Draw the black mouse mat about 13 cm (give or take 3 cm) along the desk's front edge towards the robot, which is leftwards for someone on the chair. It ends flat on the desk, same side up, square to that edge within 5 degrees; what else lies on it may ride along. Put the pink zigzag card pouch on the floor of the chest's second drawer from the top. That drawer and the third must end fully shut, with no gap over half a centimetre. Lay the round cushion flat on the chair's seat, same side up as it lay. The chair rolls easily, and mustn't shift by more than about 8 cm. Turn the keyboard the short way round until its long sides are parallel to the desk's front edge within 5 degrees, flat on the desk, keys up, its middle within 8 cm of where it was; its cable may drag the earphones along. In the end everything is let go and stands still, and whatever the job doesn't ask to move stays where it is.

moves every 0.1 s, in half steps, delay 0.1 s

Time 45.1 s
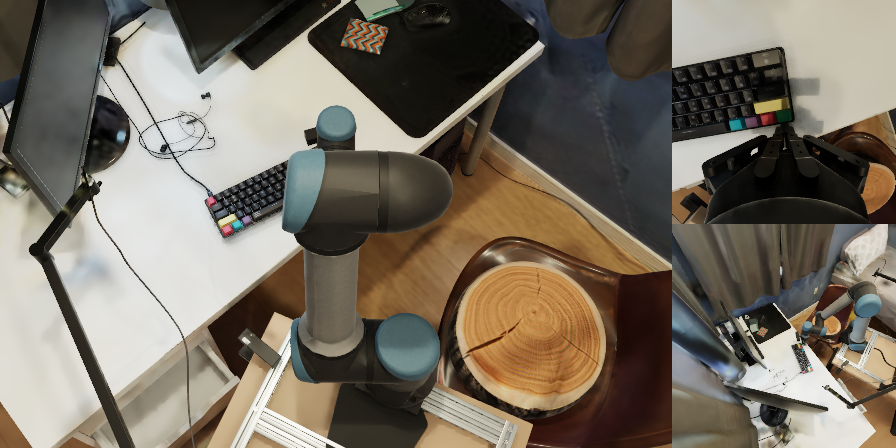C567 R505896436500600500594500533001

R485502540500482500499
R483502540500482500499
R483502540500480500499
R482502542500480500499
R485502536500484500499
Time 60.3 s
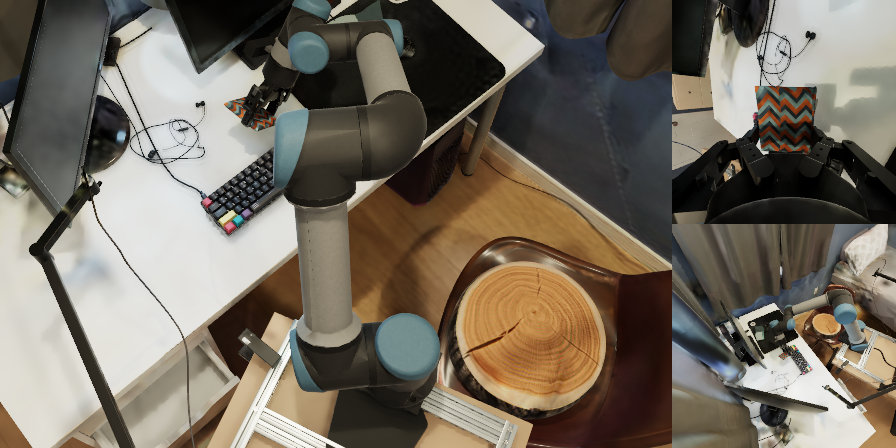C567 R457871461452573451551569552078

R409464364438526507490
R411464364436528505490
R413462364431528500490
R415460365430528495490
R413460362424526490490
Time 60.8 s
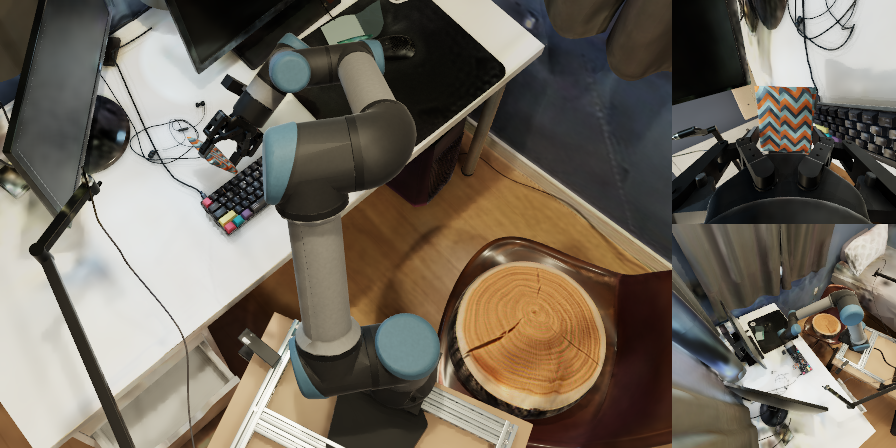C567 R439863433438544435554584505078

R413462362423528488490
R413464362418528481490
R415466365415526476490
R414472367410524468490
R414480367409524463490
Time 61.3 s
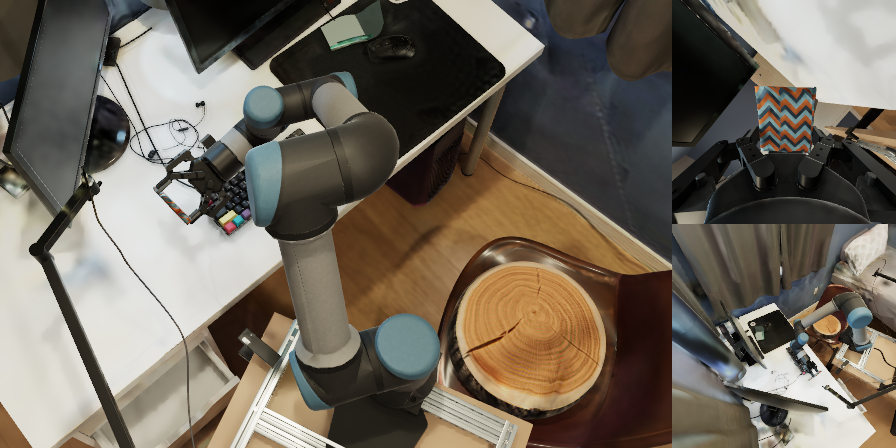C567 R417854400426507434559554440078

R419494365411522453490
R423504366414522450490
R431518362417518442490
R438528359422516439490
R451540353429514434490
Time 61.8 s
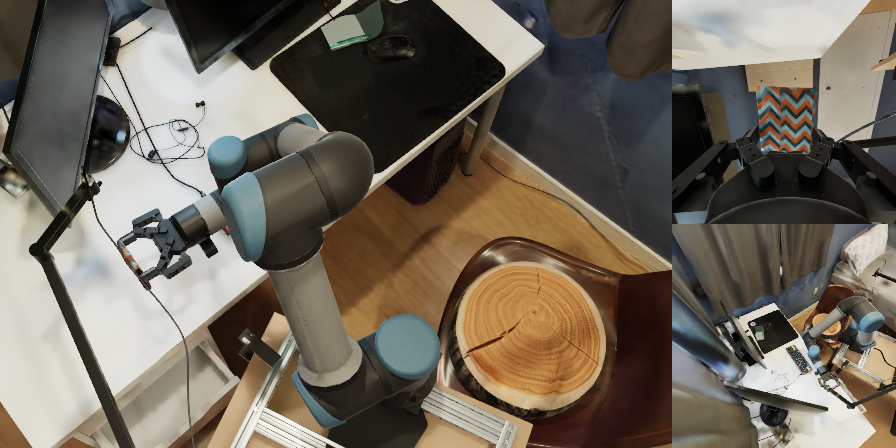C567 R402855373416498445555487417078

R462546351435512433490
R477558345444510427490
R487566337446508425490
R502572356462508428490
R511576360466508429490
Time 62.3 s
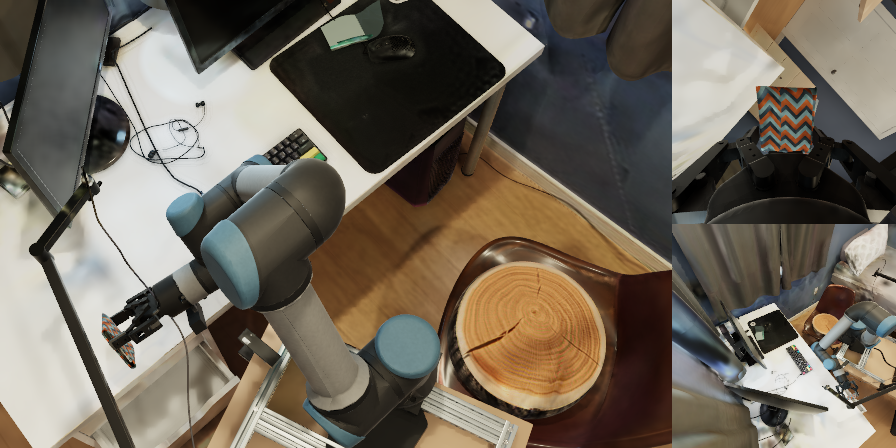C567 R395868337417523450519426436078

R523582374478508431490
R529584383484508432490
R535590405495508436490
R537592417501508439490
R536594437510508445490
